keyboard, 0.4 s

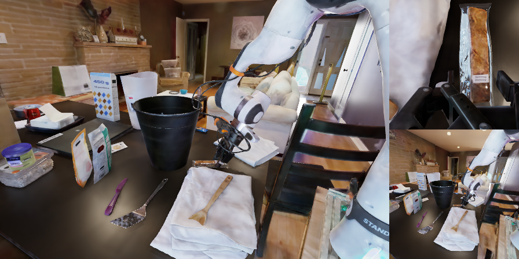R 115 464 708, -46 89 -4, -7 1 100, 58. Camera 487, 2 40 92, 100 -4 0

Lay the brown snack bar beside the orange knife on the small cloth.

-
